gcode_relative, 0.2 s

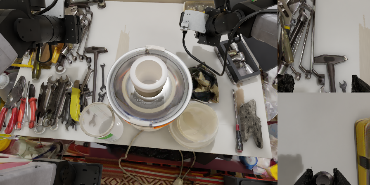R 493 -82 88, 47 21 -86, 88 -12 45, 22. L 406 309 186, 62 -1 -78, 0 -100 0, 56. Camera 86 67 600, 32 7 -94, 9 -100 -4

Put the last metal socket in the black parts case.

T1 G91 G1 X-11.4 Y-22.1 Z-2.3 A-5.1 B1.8 C2.0 S15.3
T2 G91 G1 X0.0 Y0.0 Z0.0 A0.0 B0.0 C0.0 S56.5
